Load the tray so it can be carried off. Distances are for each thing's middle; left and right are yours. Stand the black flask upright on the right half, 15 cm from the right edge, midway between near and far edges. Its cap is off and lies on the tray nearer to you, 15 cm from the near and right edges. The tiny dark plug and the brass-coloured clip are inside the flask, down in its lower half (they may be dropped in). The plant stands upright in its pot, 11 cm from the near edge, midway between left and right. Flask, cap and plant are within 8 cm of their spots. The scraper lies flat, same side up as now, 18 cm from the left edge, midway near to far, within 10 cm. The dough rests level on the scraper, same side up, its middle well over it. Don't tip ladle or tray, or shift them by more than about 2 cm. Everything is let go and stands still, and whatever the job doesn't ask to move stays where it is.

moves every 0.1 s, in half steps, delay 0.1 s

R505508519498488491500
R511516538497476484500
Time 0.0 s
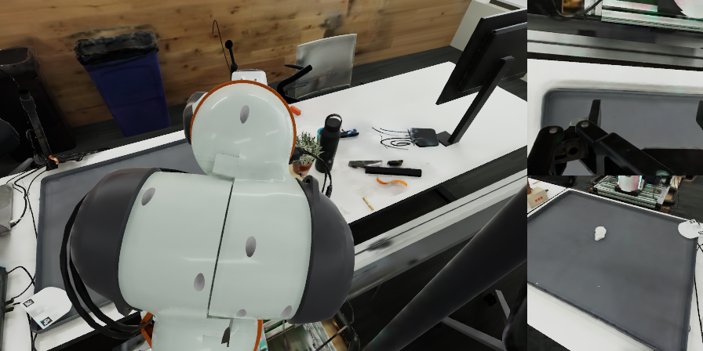C548 R492661365504594466412487454088e488553276

R521530574493456470500
R528540605489440459500
R532548628486430452500
R535554641483424449500
R536556648482422447500
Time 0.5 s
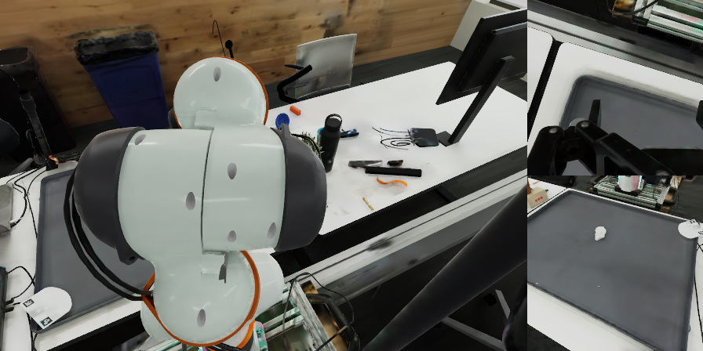C548 R496666377533589469428502430088e483551291

R537556649482422447500
R534552646483422446500
R535550643483422446500
R531546636483422446500
R527544629483422449500
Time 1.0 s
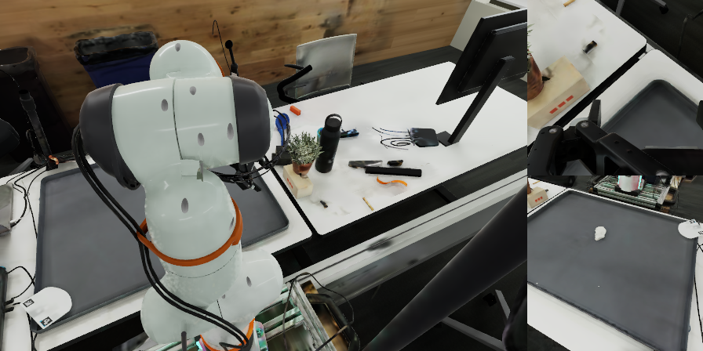C548 R503675399569571486469512406088e473554315

R525542617485424448500
R523538608486424449500
R522540604489438459500
R524544603494452471500
R539546596499472483500
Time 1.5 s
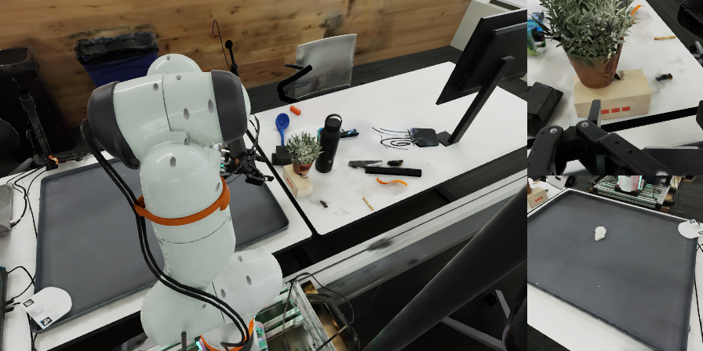C548 R509683420588542522524501403088e465562333

R555548593501486492500
R556544573
R555540556
R537526537
R521516524
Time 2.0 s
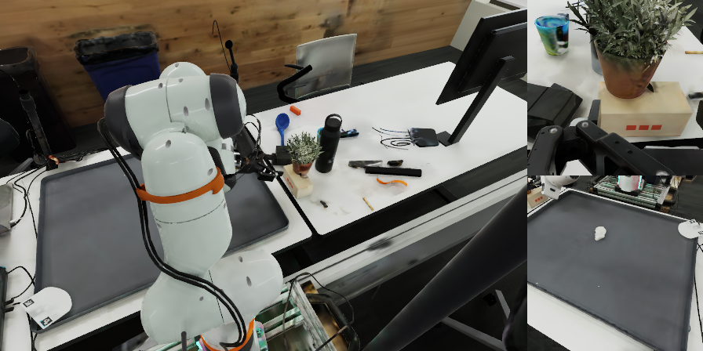C548 R517690432588537529532497405088e463569343

R507508518505500503500
R502504514505500503500
R503502513505500503500
R505502509
R505504506
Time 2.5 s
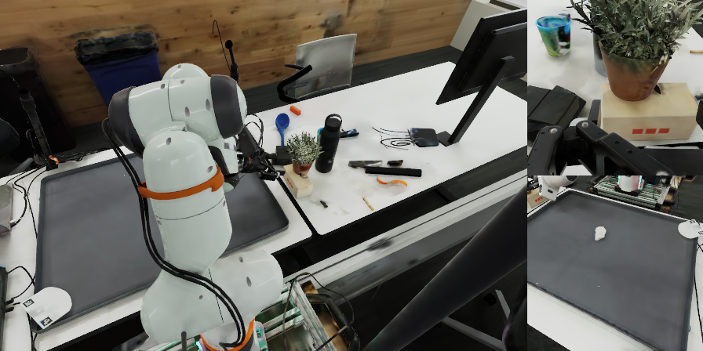C548 R518692434588537529532499405088e463570345

R504504502
hold
hold
hold
hold
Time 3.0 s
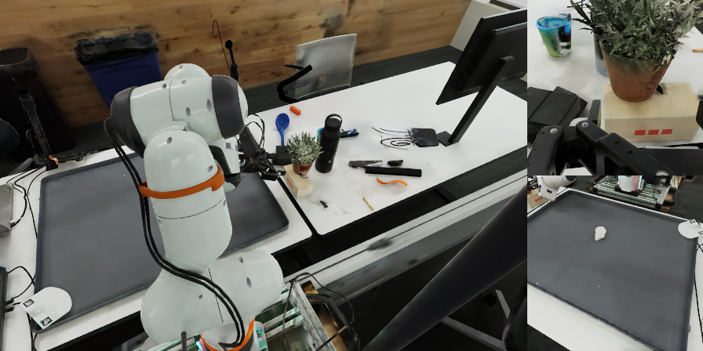C548 R519692434588537530532500405088e464571346

hold
R516512507
R533526514
R550534518
R559538521
R558530522
R553522523
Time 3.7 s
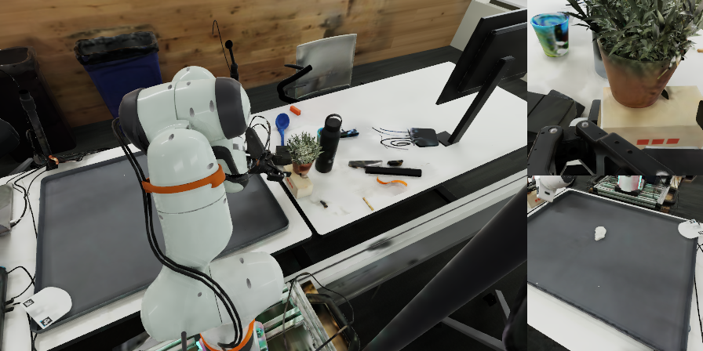C548 R526696436588538530532500405088e465574349

R551514523
R548508523
R546506521
R545506519
R537506516
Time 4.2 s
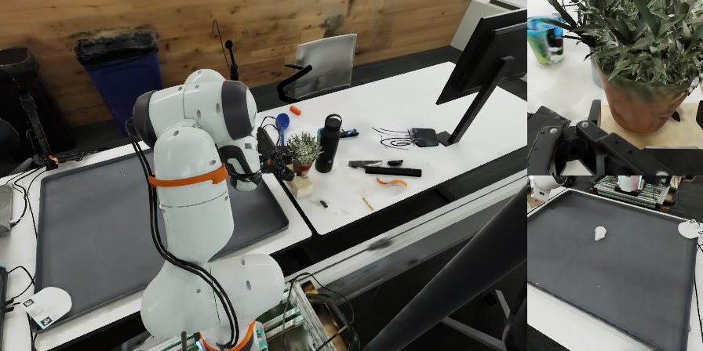C548 R535698439588537530532500405088e467577353

R530506514
R522504513
R515504511
R511502509
R508502506
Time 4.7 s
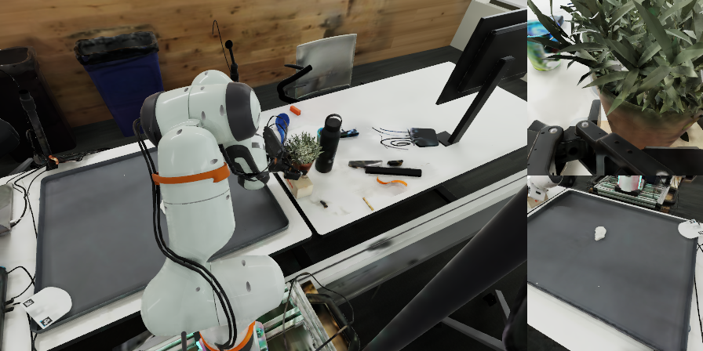C548 R541699442588537530532500405088e469579355

R507500505
R505500503
R503500503500498500460
R503500503500500500460
R501500502500500500460
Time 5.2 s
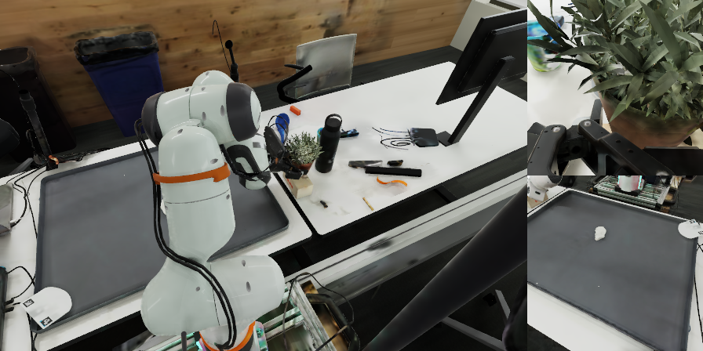C548 R541700442588537530532500405083e470579355

R501500502500500500460
R500500500500500500460
R500500500500500500460
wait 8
R500474500
R500448500
R480436486
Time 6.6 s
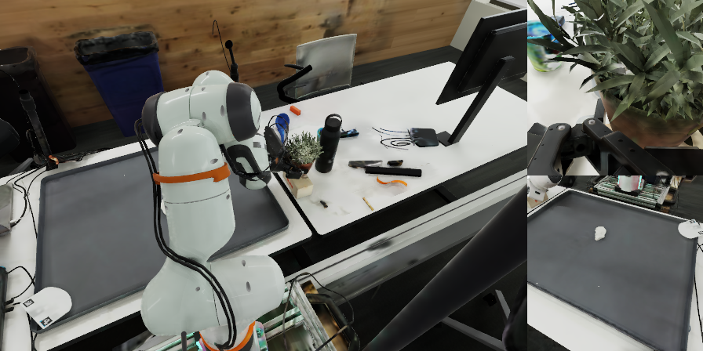C548 R541700442588537530532500405080e470579355

R459426467
R434436443
R417446423
R395456400495506497490
R378462383496510495490
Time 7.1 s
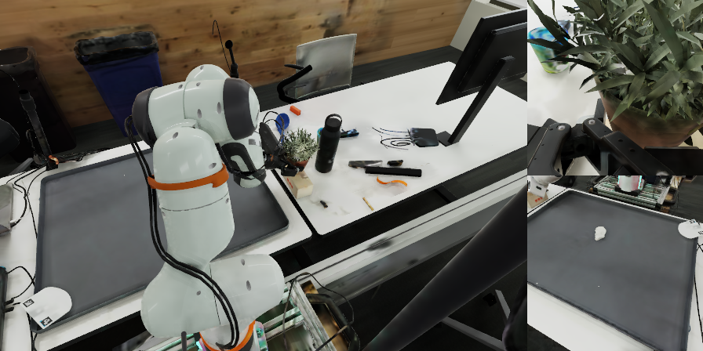C548 R536694441587538532534502406080e469574350

R362466370496512495490
R354468361499510496490
R353470357499510496490
R358472356500510494490
R362472355500510494490
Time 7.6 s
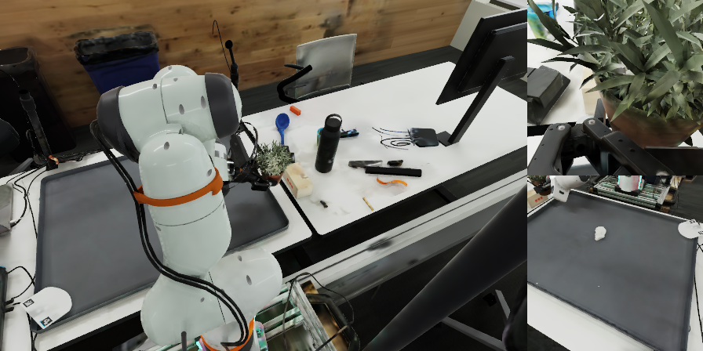C548 R511694423588540527530500404080e462568341

R365472358500510494490
R369474360500510494490
R370474361500510494490
R372474364499510493490
R372474364501508492490
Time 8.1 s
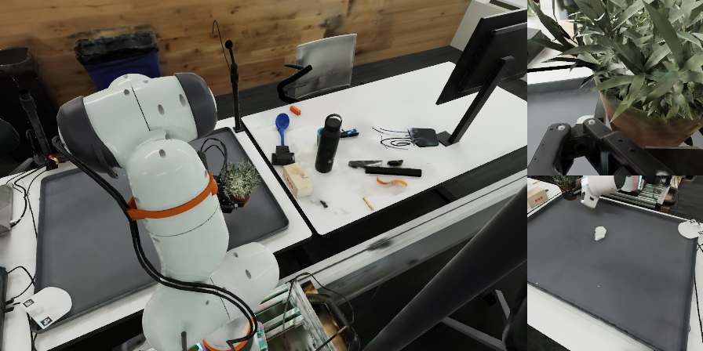C548 R480696399589541522524500403080e452565333

R372476367501508492490
R374478369501510492490
R376484374501510492490
R377490382499512490490
R391496396499510490490
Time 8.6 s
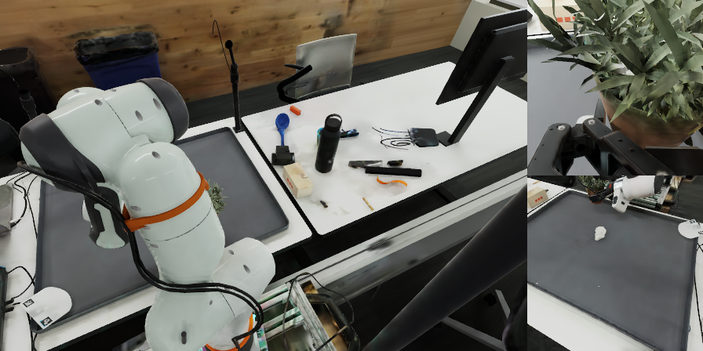C548 R454697376589542519520501402080e443566327

R406500407498510488490
R420504418500508487490
R430508426500508487490
R447518437500506487490
R459526445498506488490
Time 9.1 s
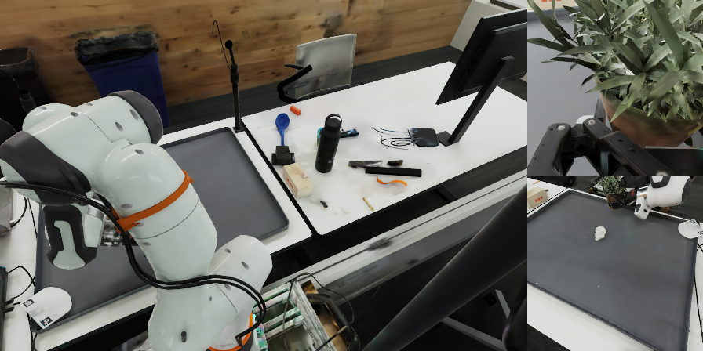C548 R436701363589542516518501402080e434571326

R479528460498504488490
R494524471498504488490
R502516477499504490490
R503508482499504490490
R501500483501502492490
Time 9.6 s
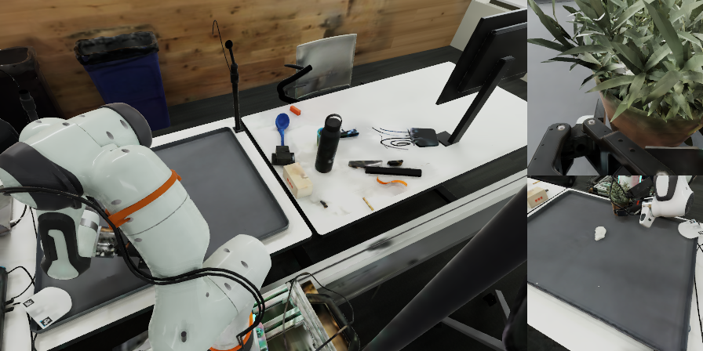C548 R431710358590540515516500401080e427578329

R503496485499502493490
R504492486500502494490
R504494486500502494490
R504494486500502494490
R504494486500502494490
R504494486500500494490
R504494486500500494490
R504494486
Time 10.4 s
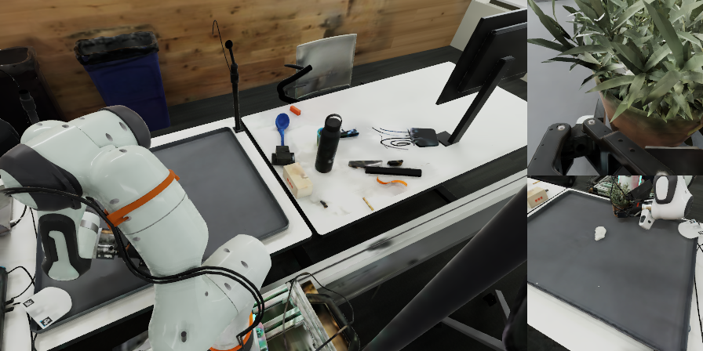C548 R431712358591539515516500401080e425580330

R504494486
R504494486
R505492488
R505492493
R506492498
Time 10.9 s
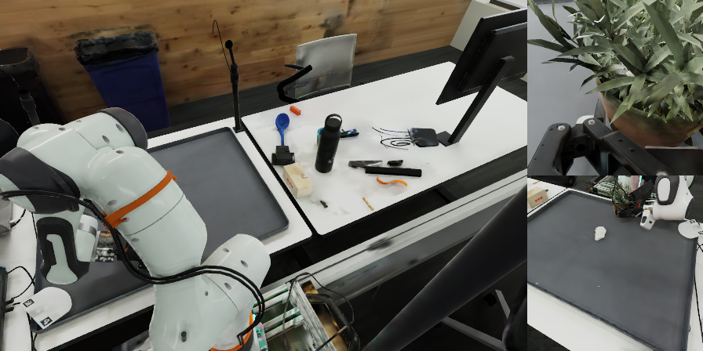C548 R431712357591538515516500401080e424581330

R504492502
R503492503
R504492505
R503492503
R501494504
R500494503
R500494503
R500494503
R500494503
R501496502
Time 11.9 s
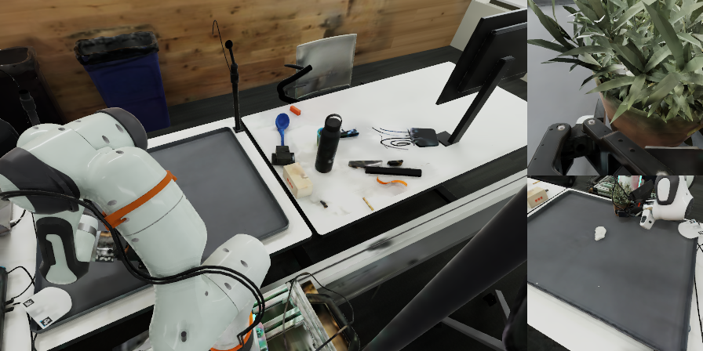C548 R431711356592537514515500401080e424581330

hold
hold
hold
hold
hold
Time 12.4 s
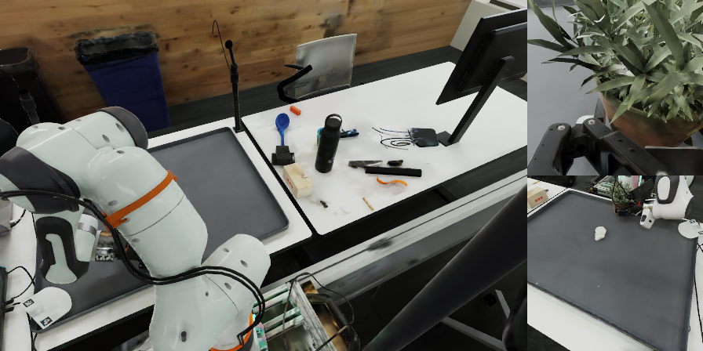C548 R431711356592537514515500401080e425580329

R498502501498500501514
R498502501498500501508
R498502501498500501508
hold
R498504501
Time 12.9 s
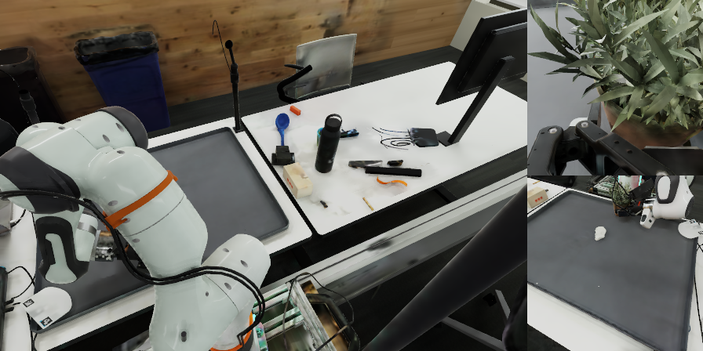C548 R431710356592537515515501401089e425580329

R500506500
R500506500
R500506500
R500506500
R500506500
R499506498
R499506498
R499506498
R497506500
R497506500
R497506500
R498504501
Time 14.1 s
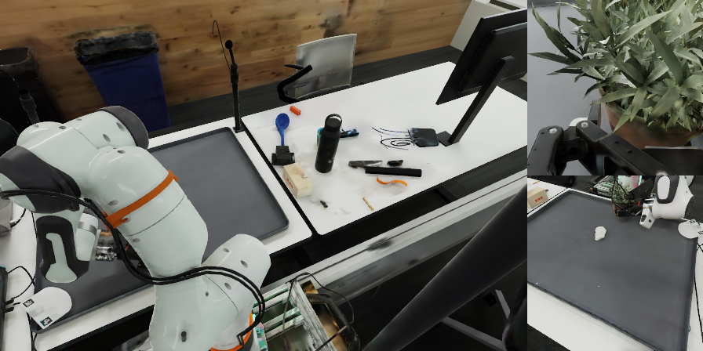C548 R431710356592538514515500401089e425580329

hold
hold
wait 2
R477492498
R455482493
R437474490
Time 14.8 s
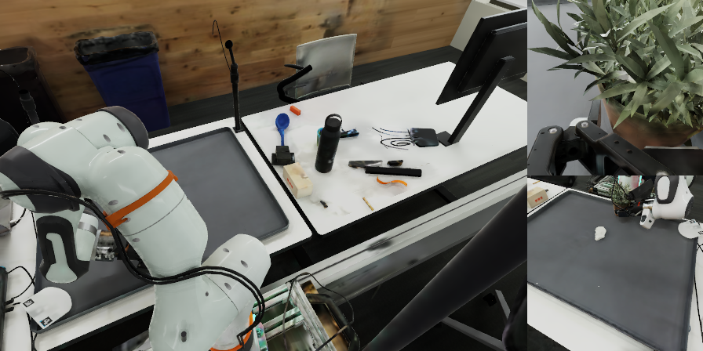C548 R430711356591538514516500401089e425580329

R426466487
R424462481500502494500
R423462476499504493500
R423464471499504493500
R423466465498504494500
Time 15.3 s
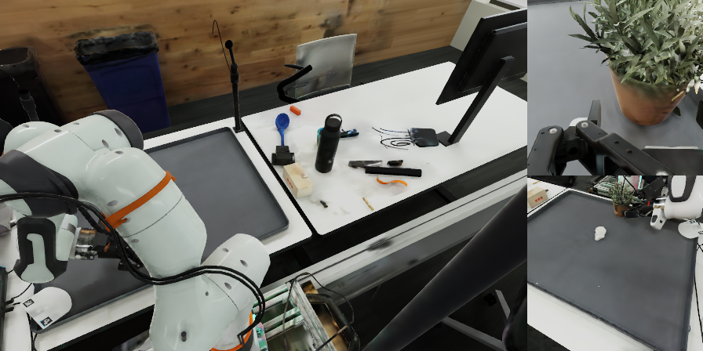C548 R419707356590540516517501401089e423580328

R426468458498504494500
R427468454496504493500
R429470450498504494460
R431472449499502496460
R425472443513504515460
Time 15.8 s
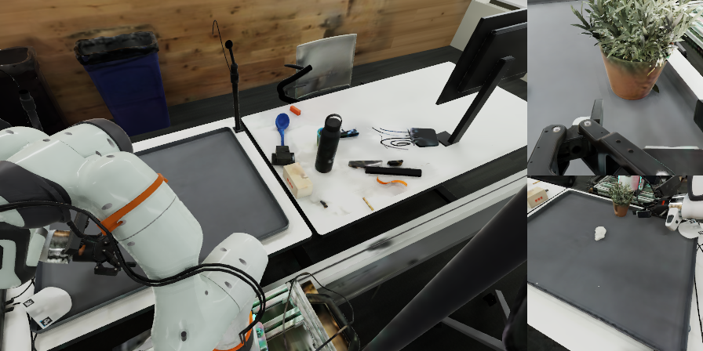C548 R405701350590540516517501401080e420582325

R419472438524506535460
R405466421538508557464
R394456409546508573474
R391446393551508582484
R395440382554508585494
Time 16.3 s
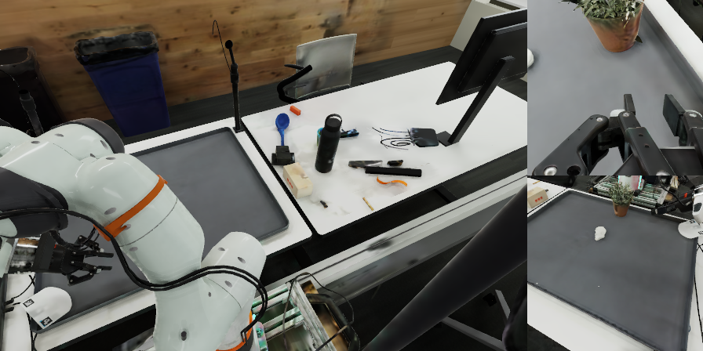C548 R384699340576561523512521403031e422577317

R398442376555508587500
R401448379557508586500
R407454393557506586500
R413462403555506587500
R425468417552506587500
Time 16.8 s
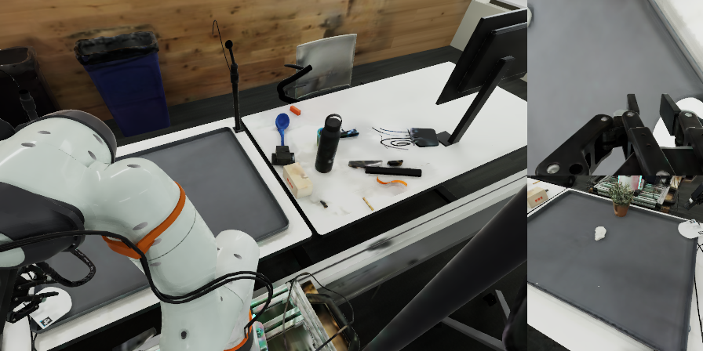C548 R360691318535581546488553416028e432564302

R433472426552508587500
R434476428537506563500
R431480425521506540500
R445498444508506519500
R458516465505506509500
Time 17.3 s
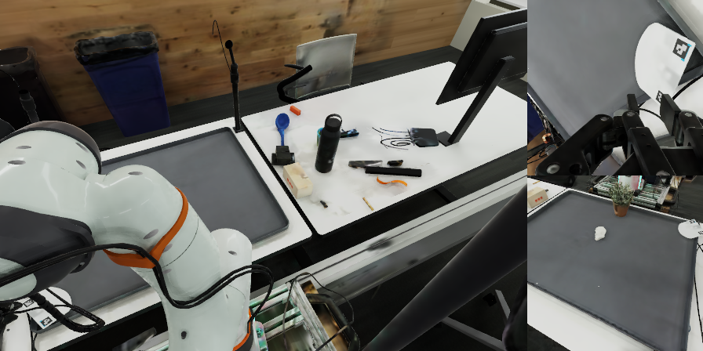C548 R345687303502575566462561431028e434562294

R476522487505506503500
R488520495506506500500
R496510498506504500500
R499500498506504500500
R499494498506504500500
